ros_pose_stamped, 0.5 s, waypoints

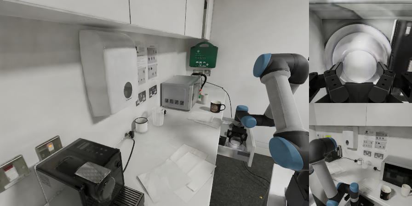R 284 -473 -142, 0 0 -100, 100 0 0, 68. Camera 412 699 576, 41 -84 -35, -90 -44 -2
pose: {position: {x: 0.2843, y: -0.4732, z: -0.1423}, orientation: {x: -0.708, y: -0.707, z: -0.001, w: 0.001}}
gripper: {position: 0.0677}

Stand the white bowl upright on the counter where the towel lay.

pose: {position: {x: 0.2835, y: -0.4702, z: -0.1359}, orientation: {x: -0.708, y: -0.707, z: -0.001, w: 0.001}}
gripper: {position: 0.0300}
